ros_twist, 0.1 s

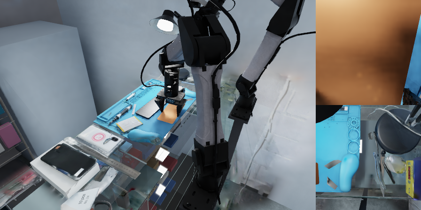R 273 -269 301, 47 2 -88, 1 -100 -2, 94. L 258 -2 15, 0 1 -100, -99 -11 0, 74. Camera -56 586 514, 44 -69 -57, -84 -54 0

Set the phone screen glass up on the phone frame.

right_twist: {linear: {x: 0.082, y: 0.072, z: 0.055}, angular: {x: 0.30, y: -0.64, z: 0.30}}
right_gripper: {position: 0.094}
left_twist: {linear: {x: 0.031, y: -0.074, z: 0.171}, angular: {x: -0.69, y: -0.38, z: 0.08}}
left_gripper: {position: 0.064}
